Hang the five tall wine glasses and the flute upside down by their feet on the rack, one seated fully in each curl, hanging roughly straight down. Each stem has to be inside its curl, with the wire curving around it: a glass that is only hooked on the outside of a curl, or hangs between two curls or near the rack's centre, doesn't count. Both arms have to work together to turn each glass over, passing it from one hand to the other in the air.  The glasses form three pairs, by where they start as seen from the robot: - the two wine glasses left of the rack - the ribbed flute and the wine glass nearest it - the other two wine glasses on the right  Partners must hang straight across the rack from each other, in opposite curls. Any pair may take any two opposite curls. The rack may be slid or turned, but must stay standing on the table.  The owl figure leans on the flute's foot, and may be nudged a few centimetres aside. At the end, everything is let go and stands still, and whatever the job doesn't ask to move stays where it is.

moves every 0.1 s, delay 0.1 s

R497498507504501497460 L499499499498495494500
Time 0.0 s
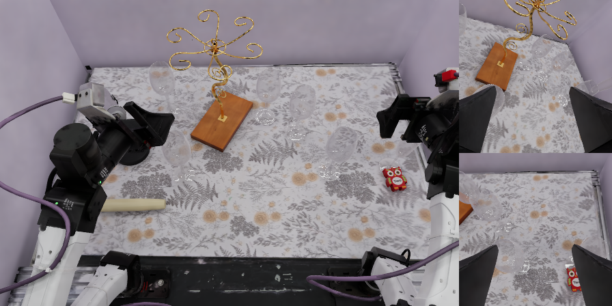C559 R593651368491529595599509507089 L459642361538511592580446473090

R494495513508503493460 L498497499496491488500
R482498519510502492462 L502494495495489483500
R474496522512501492489 L505492492495489480500
R478493520513502493493 L505492492495489482500
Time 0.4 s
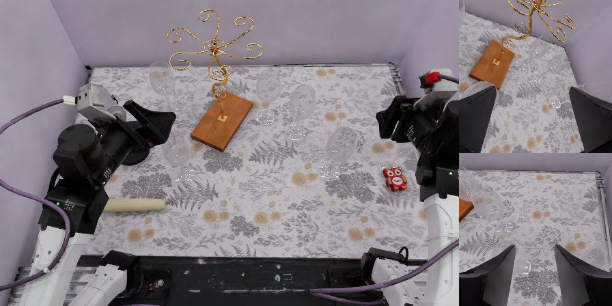C559 R587655371489528595599506510045 L461642360536512593575438479090

R478494520512503495500 L504490491496489482500
R477496519511503497500 L503490492496489482500
R472499520510502498500 L504487490497489481500
R481498516509503500500 L499490495498490485500
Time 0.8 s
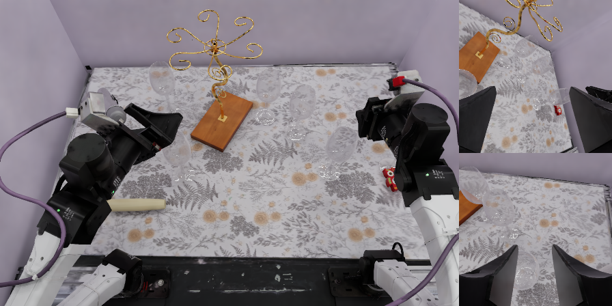C559 R576658375486523596599499515041 L466640356533510594565426485090

R482500516508504501500 L499488494499490485500
R479500517508504502500 L499487493499489484500
R471503519509502502500 L503486490498490482500
R477500515507502503500 L502488493499492486500
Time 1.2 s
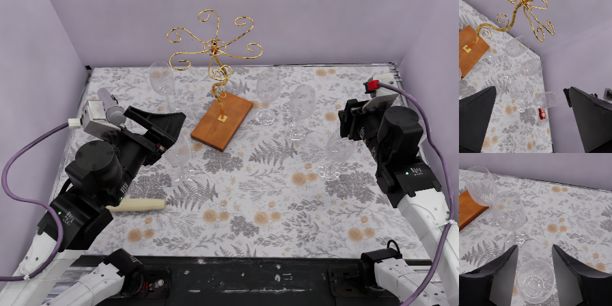C559 R566663379483521596598496518041 L471638352531509595554416490090

R479501516508503503500 L497487495499490485500
R478498517509502504500 L497486495499489484500
R470503519509501504500 L502484491499490481500
R476503514507500504500 L501485493500492485500
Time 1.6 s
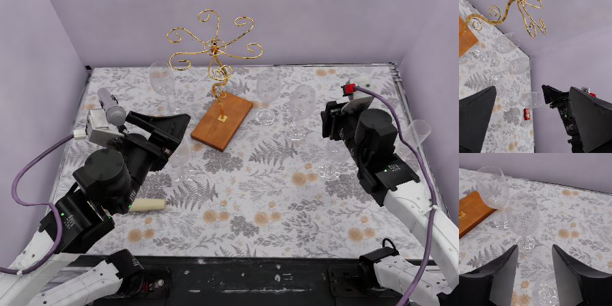C559 R559668383482519596598496519041 L473637350529508595545411494090

R477502515508501504500 L498484495500490484500
R476499516510500505500 L499483496500489483500
R468503519510499505500 L504481493500490480500
R474502514508499504500 L503483495500492483500
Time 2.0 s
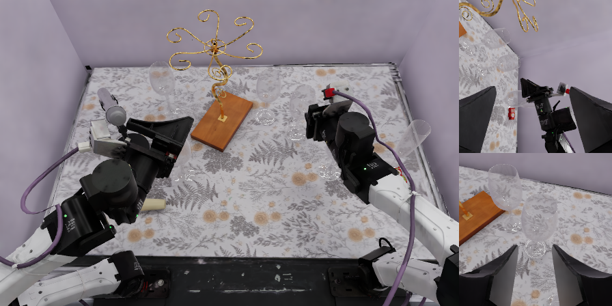C559 R549675387478517596597495523041 L477635346527506596532405497090

R476502515508499505500 L500482497500490482500
R476499516510499506500 L499481496500490481500
R468504519511497506500 L503479492500491479500
R475504514508498505500 L502482494500493483500
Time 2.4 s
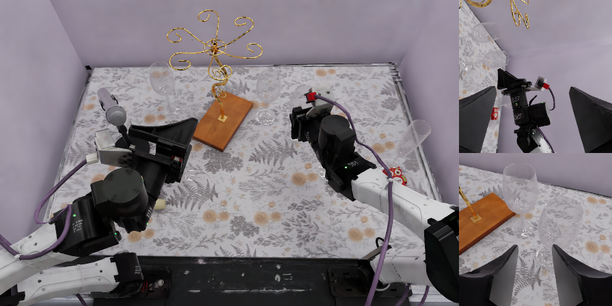C559 R540681391474514596596496526041 L480633343524504597519402499090

R475504514509497505500 L500480496500492483500
R475499515510496506500 L500478496501492482500
R468503518511495506500 L503475493501493479500
R464512519510493505500 L506478492501496483500
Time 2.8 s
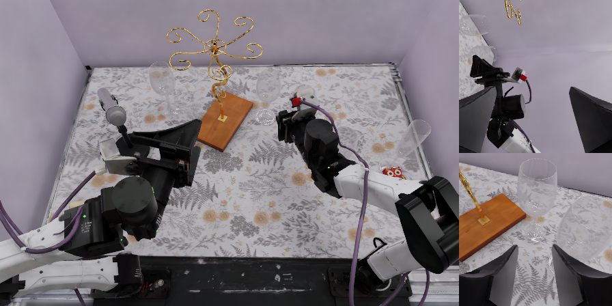C559 R533688395471512595595496530041 L483631340522502598507400500090

R462509519511492506500 L504483494500498488500
R461502521513491507500 L504487495500499493500
R460496523514491509500 L502490496500500495500
R457491525515490510500 L501490497501500497500
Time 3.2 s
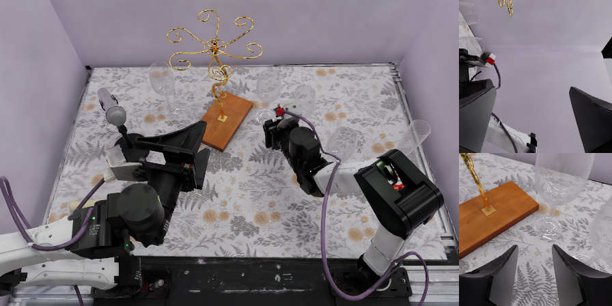C559 R524702399465513593593496536041 L486629338523500597500400500090

R457492524514489510500 L499492499501500498500
R457496521513488509500 L498492500
R459497519511488508500 L498494500
R462496516510488508500 L498494500
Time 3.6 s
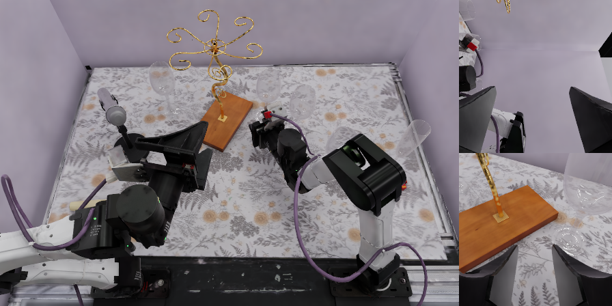C559 R514710406456507590590498544041 L487629338523500597498400500090

R468491512509490507500 L498495500
R473490507507491506500 L498495500
R477490503505491505500 L498495500
R479491502504492504500 L498495500
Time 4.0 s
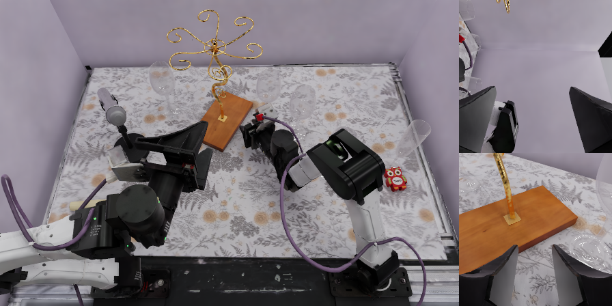C559 R508714408450505586586499550041 L487628338523500597498400500090

R480493502503492503500 L498495500
R482494502503493503500 L498495500
R483494502503494503500 L498496500
R484495502502494502500 L499498500
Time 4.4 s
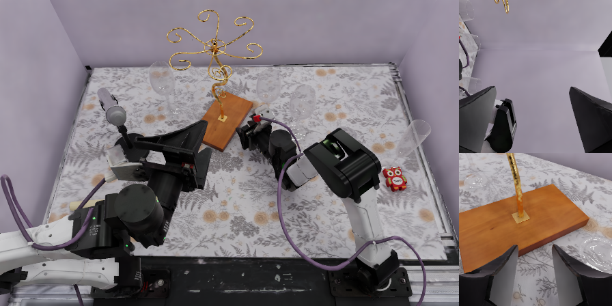C559 R506716407446506584584499554041 L487628338523499597499400500090

R484494502502494502500
R484494502502494502500
R486494503502496502500
R488494503502497502500
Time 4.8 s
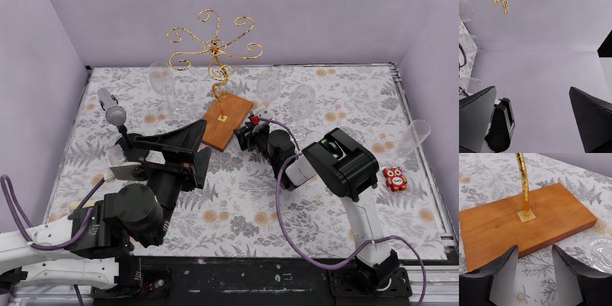C559 R504717407442506581582499558041 L486627338523499597498400499090

R490493503502498502500
R491491503502498502500
R491491503502498502500
R491491503502498502500
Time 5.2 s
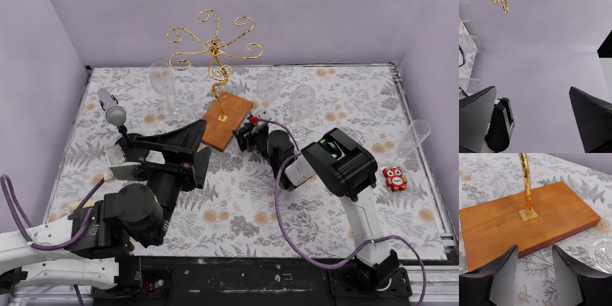C559 R503718407442506581581499558041 L486627338523499597498400499090

R492491503502498502500
R495495501
R498499500
hold
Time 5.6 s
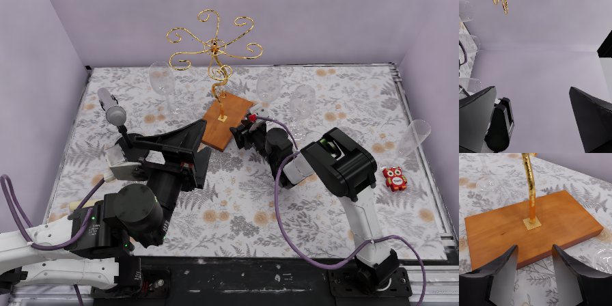C559 R501715408440504580580499560041 L486627338523499597498400499090

hold
hold
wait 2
R494505508498501499500
R487511515496501498500
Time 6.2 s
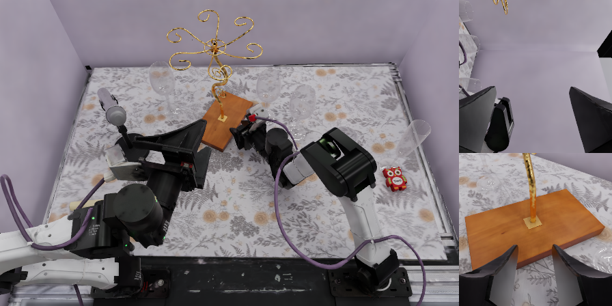C559 R501716408440504580580500560041 L486627338523499597498400499090

R478511523496501498500
R475512526496501497500
R476510526497501497500
R479507527498501498500
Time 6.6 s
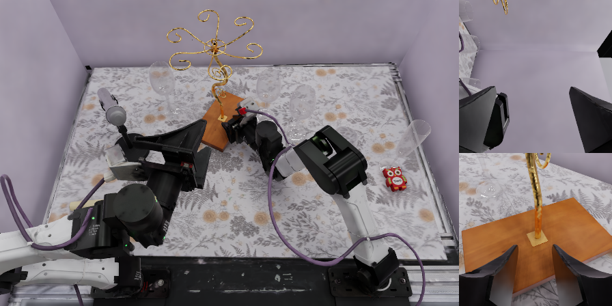C559 R494717415439505579579500561041 L486627338523499597498400499090

R484504525499502499500
R487502523500502499500
R493501515500502500500
R498499508
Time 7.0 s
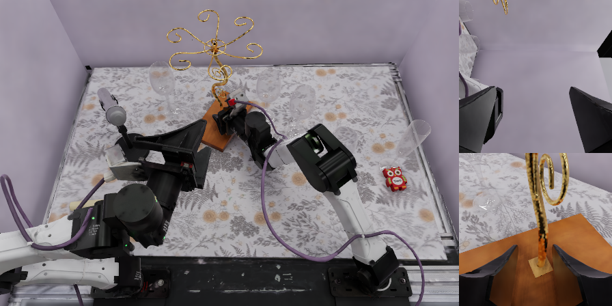C559 R486717423439504579579500561041 L486627338523499597498400499090

R502500503
R503500502
R503499502500502500460
R503499502501502500460
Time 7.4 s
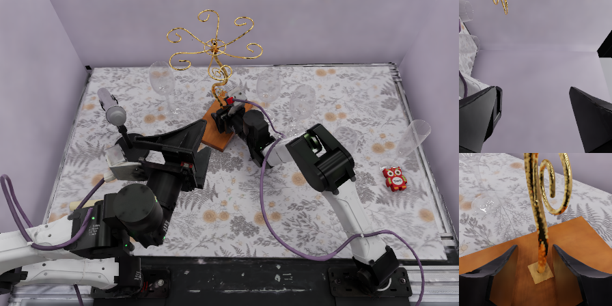C559 R486717423439504579579500561034 L486627338523499597498400499090

R503498502501502500473
R500498500500500501493
R500498500500500501493
R500498500500500501493
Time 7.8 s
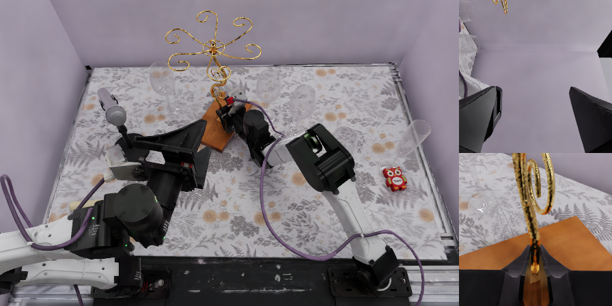C559 R487717424440504580580499560008 L486627338523499597498400499090

R501497501501501501493
R501495502
R500494494502502502493
R498492486502503503493
R497492475502503503493
R495492466502502503493
R496492459
R497491458500499502493
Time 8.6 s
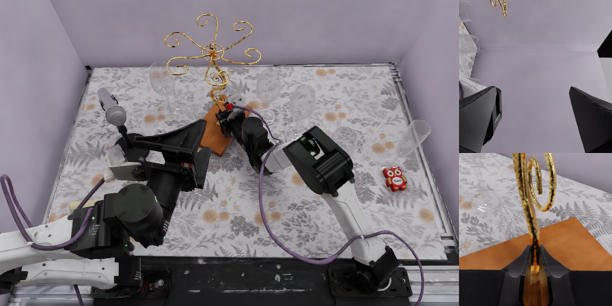C559 R486717419443501582582499557008 L486627338523499597498400499090

R502491459
R507490460500498502493
R513490463501498502493
R518490466
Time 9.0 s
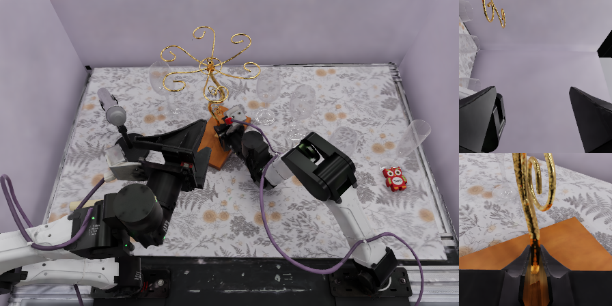C559 R486717405440502580580499560008 L486627338523499597498400499090

R525491471
R529491476500499502493
R524490484
R523491488
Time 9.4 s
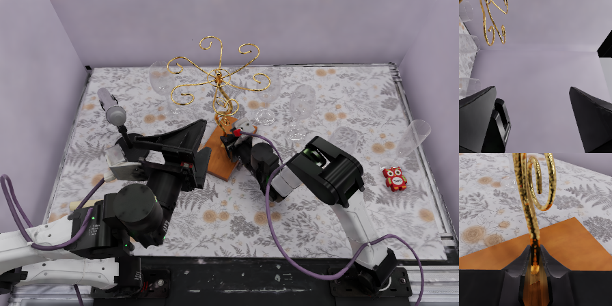C559 R492717396439502579579499561008 L486627338523499597498400499090

R523492492
R526492492
R523492495
R521494497500502501493
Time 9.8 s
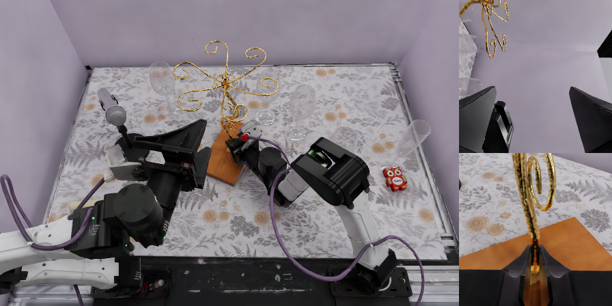C559 R495717394437502578578499563008 L486627338523499597498400499090

R519495499499502500493
R520496499499503500493
R521498500498503500493
R521499500498504499493
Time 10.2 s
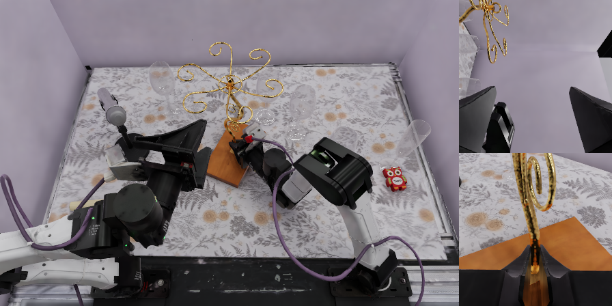C559 R498717393437502578578499563008 L486627338523499597498400499090

R522500500498504499493
R520500501498504499493
R518500501498503499493
R515500502498503499493
